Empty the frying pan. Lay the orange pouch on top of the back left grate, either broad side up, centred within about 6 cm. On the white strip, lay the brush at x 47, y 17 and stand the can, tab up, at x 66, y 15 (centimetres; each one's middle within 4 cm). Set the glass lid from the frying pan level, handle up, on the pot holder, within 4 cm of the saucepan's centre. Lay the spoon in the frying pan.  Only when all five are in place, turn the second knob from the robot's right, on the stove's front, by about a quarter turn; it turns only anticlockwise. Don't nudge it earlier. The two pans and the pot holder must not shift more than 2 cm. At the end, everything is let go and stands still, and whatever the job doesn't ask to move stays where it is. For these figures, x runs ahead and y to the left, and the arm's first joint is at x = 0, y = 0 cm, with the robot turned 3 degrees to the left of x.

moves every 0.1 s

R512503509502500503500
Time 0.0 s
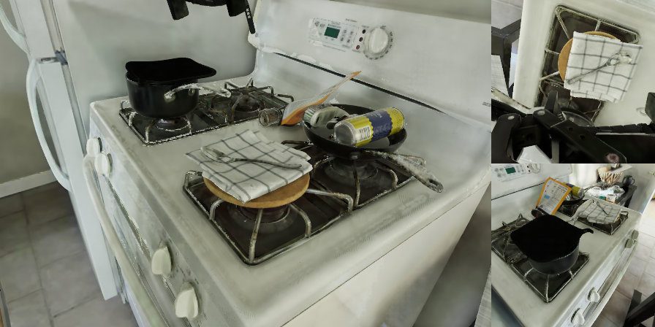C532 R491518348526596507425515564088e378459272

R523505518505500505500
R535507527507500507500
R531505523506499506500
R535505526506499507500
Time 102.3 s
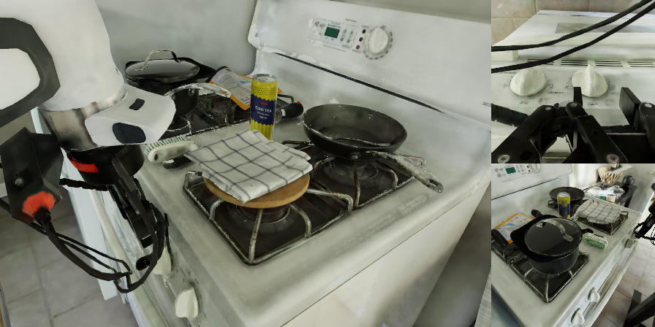C532 R467587335513599509443500582044e383461263

R502500500
hold
hold
hold
R501513501
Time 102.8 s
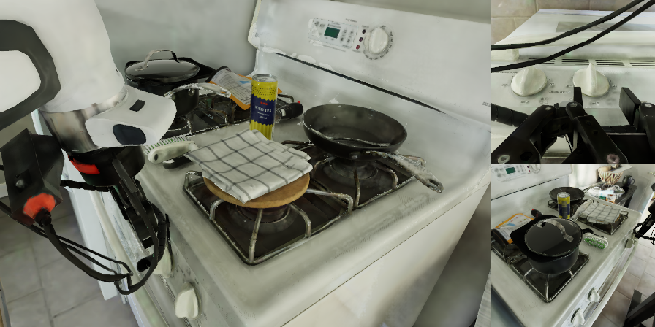C532 R467588336514599510443500582044e384460264

R501524501
R500532500
R500530499
R501527499
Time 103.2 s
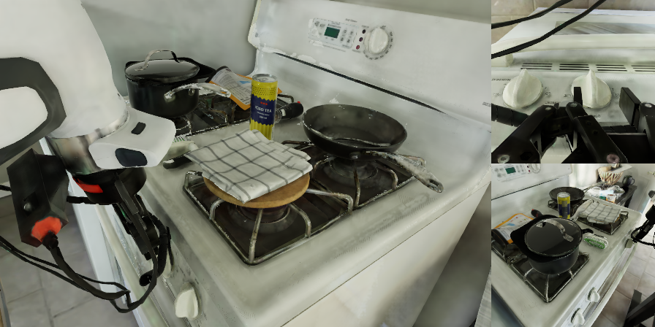C532 R467595336514598511443499582044e390458270

R503523500
R503519500
R503516500
R504514500
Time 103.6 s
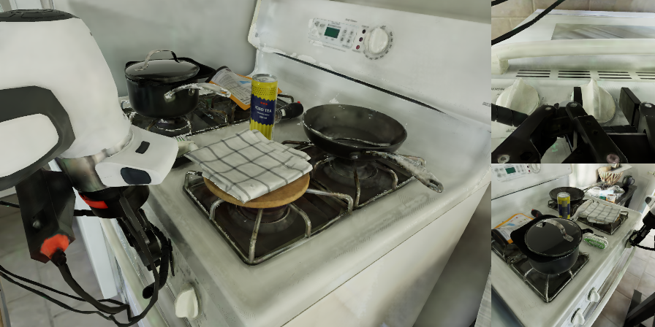C532 R467600336514598510443499582044e396456276

R504512500
R505511500
R505510500
R505508500
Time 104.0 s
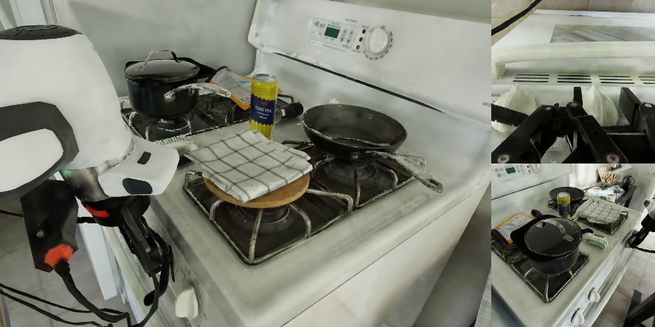C532 R467603336514598511443499582044e399456280

R505505500
R505502500
R505500501
R505499501
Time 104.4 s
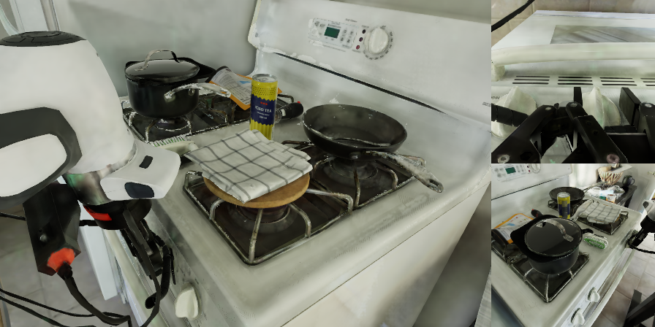C532 R467605336514599510443499582044e401456282

R504500501
R502500500
hold
hold
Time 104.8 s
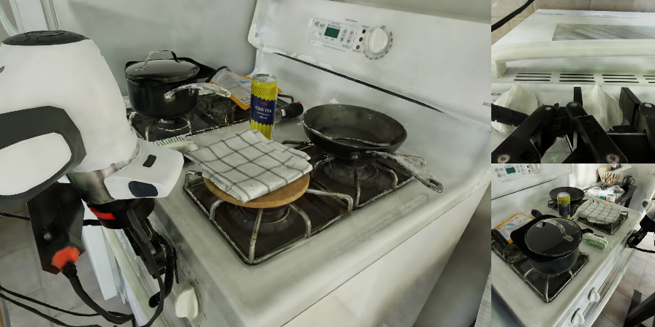C532 R468605336514599510443500582044e402456282

hold
hold
hold
R499500500500500500460
R500500500500500500460
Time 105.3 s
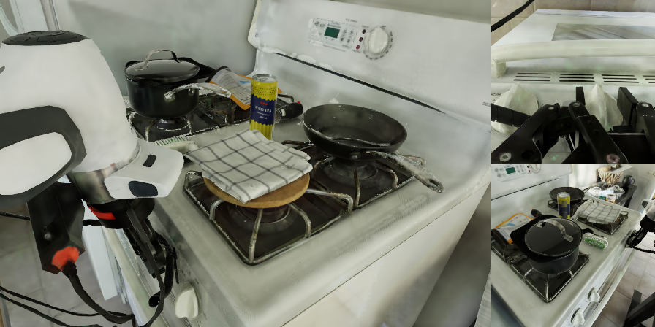C532 R468605336514599510443500582035e402456283

R500500500500500500460
R500500500500500500470
R499500501500499500479
R499500501500499500480
R499500501500499500480
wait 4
R500500502499499499490
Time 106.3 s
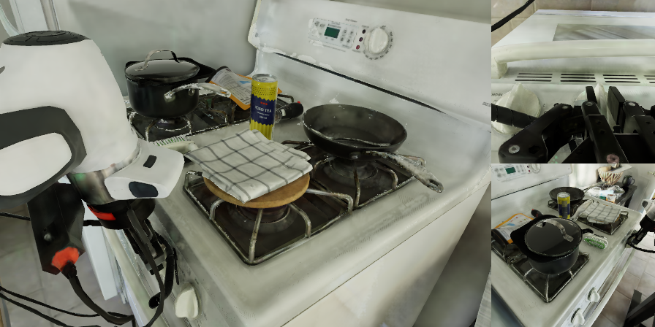C532 R468605336514599510444500583020e402456283

R502501503497498498490
R504501504494498496490
R505501505492497495490
R506501505490497493490
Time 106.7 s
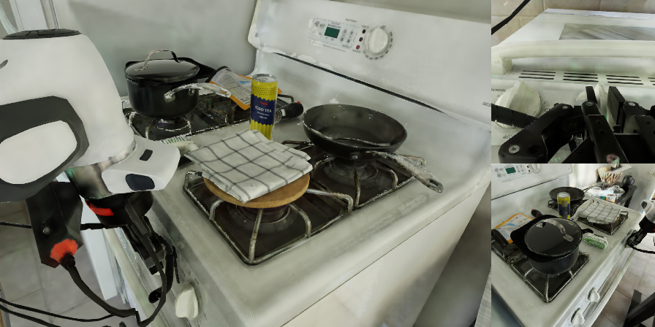C532 R468604336518598504442507581020e400455285

R506501505489496492490
R506501505487496491490
R506501505485496490490
R506501505482495488490
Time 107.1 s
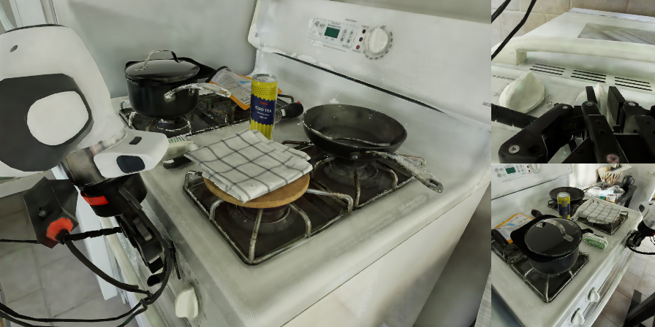C532 R468604336528595491440525576020e398455290

R506501505481495487490
R506501505480494487490
R506501505480494487490
R506501505479494486490
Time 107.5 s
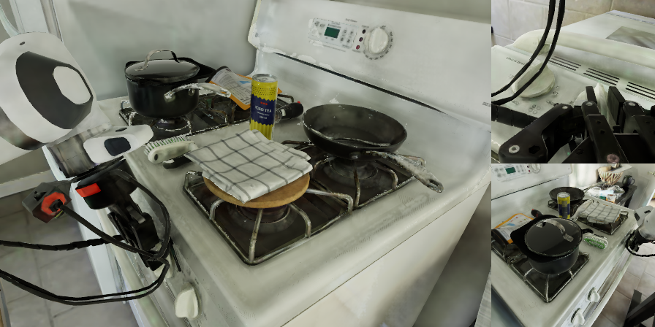C532 R469604335543586474442549565020e399456296

R506501505478494486490
R506501505478494486490
R506501505478495486490
R505501505478495485490
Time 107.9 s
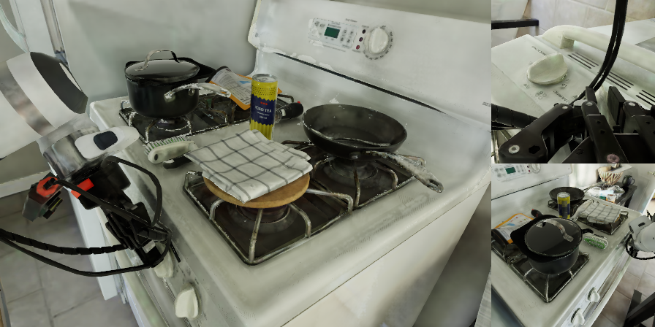C532 R469603335558571459447571548020e405457304

R505501505477495485490
R505501505477495485490
R505501505477495485490
R505501505477494485490
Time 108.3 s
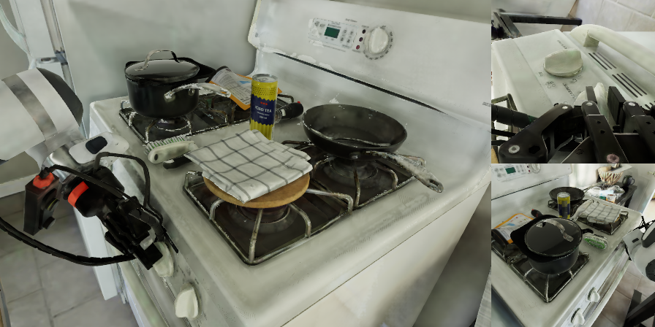C532 R469603335570550449458587527020e415462316

R505501505477494485490
R504501504477494485490
R502500503476494484490
R501500502478495485490
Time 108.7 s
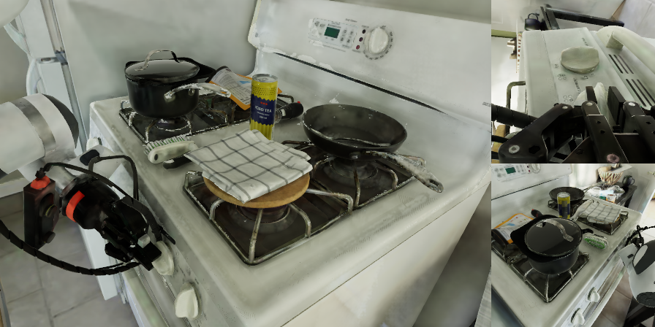C532 R469602336580527446471595505020e423471330

R499500501479496486490
R499500500485497491490e502529536
R499501500490499495490e497518523
R499501500495500498490
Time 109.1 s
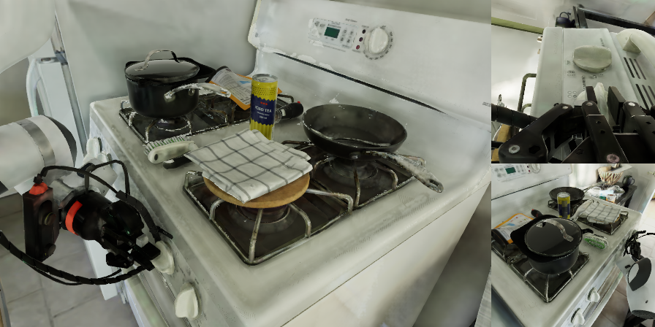C532 R469602336584512446481598491020e426480340

R499501499497501500490
hold
hold
hold
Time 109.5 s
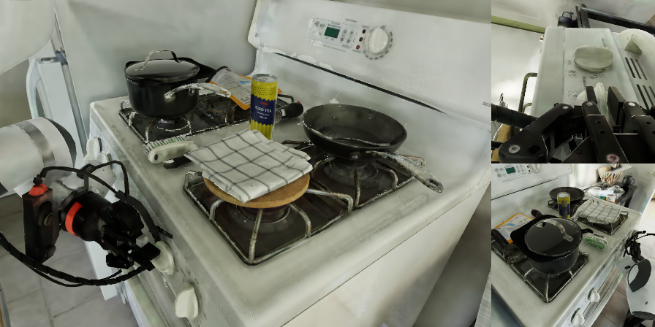C532 R469602336584511447481598490020e425480341

hold
hold
hold
hold
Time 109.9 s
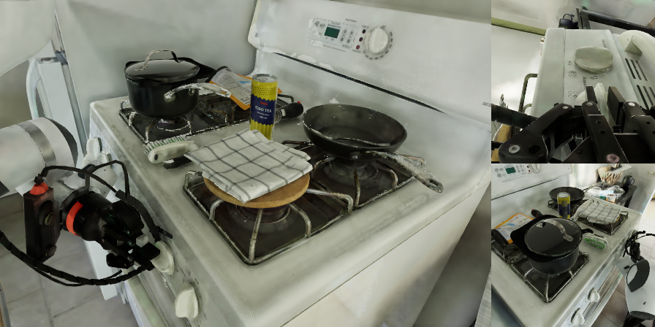C532 R469602336583510446481598489020e425481342

hold
hold
hold
hold
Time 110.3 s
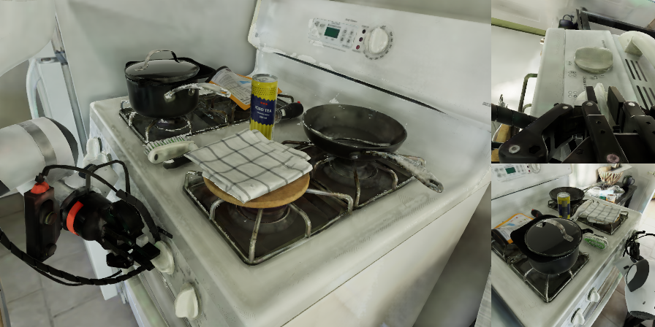C532 R469602336583510445481598489019e425481342

R500501499500500501524
R500501499500500501524
R500501499500500501524
R500499498500499500515
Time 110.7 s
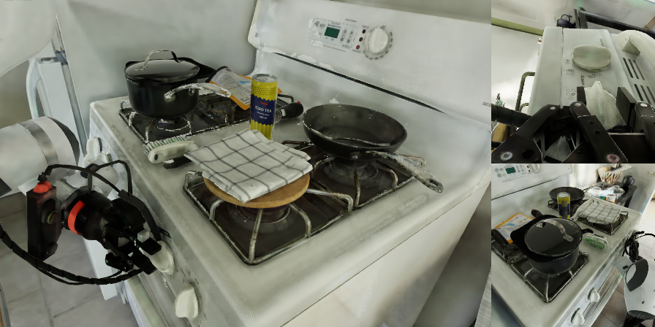C532 R469602336583511445479597489041e425481342

R499499497500499499506
R499499497
R499499497
R500498498
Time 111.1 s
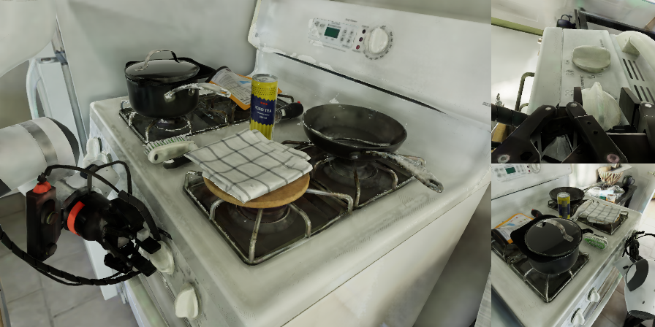C532 R469602336583511445479597488044e425481342

R500498499
hold
hold
hold
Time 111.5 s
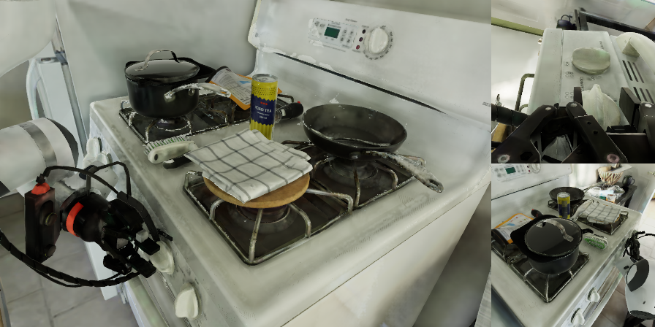C532 R469602336583511445480597488044e425481342

R488495499
R474492496
R467478496500500499518
R465464497500501499518
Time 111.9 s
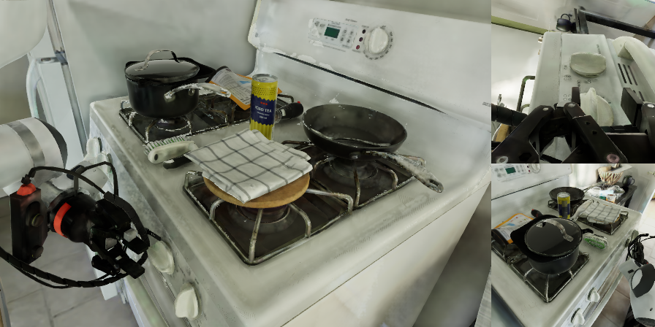C532 R463601335584511446480597488052e423479341

R470447500500501499540
R475436502500501499531
R484447500500501500522
R492463498499502501513
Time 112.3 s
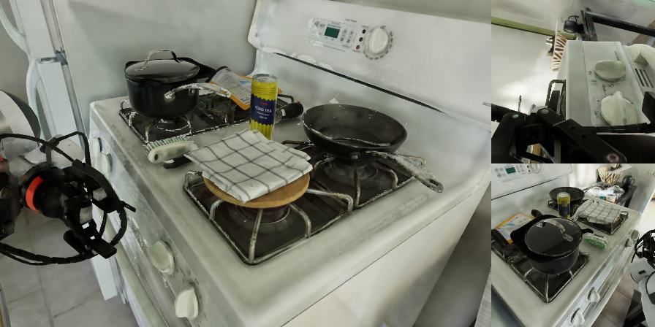C532 R456588337584510447482598490086e415471334

R496479495
R497491494498503502500
R496497495498503502500
R496499496498503502500
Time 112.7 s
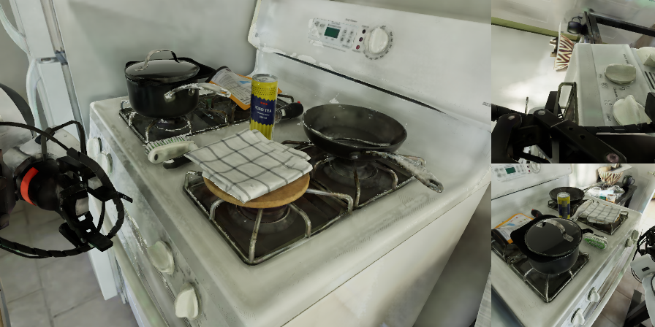C532 R456585336584509447482598489088e412468330

R497499497499502502500
R498499499
hold
hold
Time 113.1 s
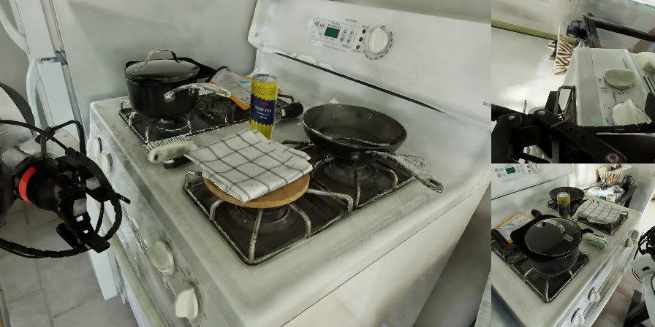C532 R456584335583510445481597488088e412468330

hold
hold
hold
hold
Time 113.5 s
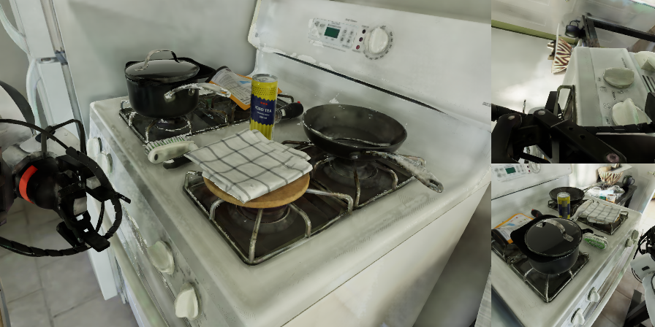C532 R456584336583510445480597489088e412467330

hold
hold
hold
hold
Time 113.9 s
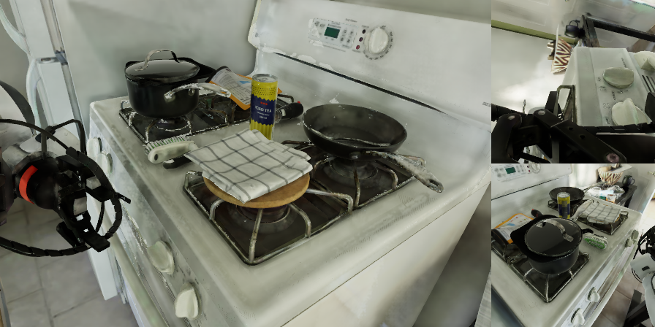C532 R456584336583511445480597489088e412467330

hold
hold
hold
hold
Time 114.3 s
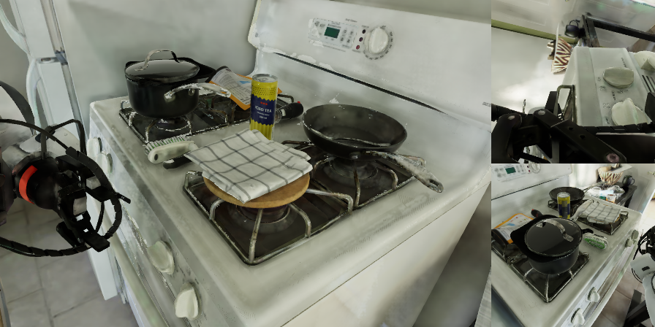C532 R456584336583511445480597489088e412467330

hold
hold
hold
